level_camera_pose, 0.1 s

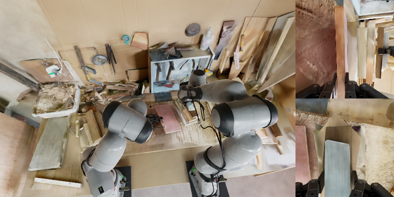R 287 1054 646, 0 100 -1, 96 0 29, 53. L 74 1124 554, 89 37 28, 35 -93 10, 17. Camera 1174, -2 83 55, 100 2 0
R572764412500600499596500529053 L518781388589537528535407510017

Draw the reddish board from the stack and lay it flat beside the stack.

R572766413500600500596500529012 L518779388588538529536407512000
